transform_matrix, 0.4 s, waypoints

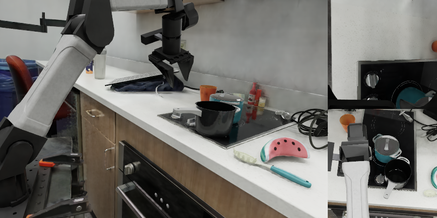R 438 216 130, 21 39 -90, 90 28 33, 59. Camera 135 -426 234, 35 89 -28, 93 -35 7
matrix: -0.375 0.903 0.210 0.438 0.880 0.276 0.387 0.216 0.291 0.330 -0.898 0.130; gripper: 0.059

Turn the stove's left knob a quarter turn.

matrix: -0.376 0.901 0.218 0.438 0.882 0.275 0.382 0.216 0.284 0.336 -0.898 0.131; gripper: 0.060
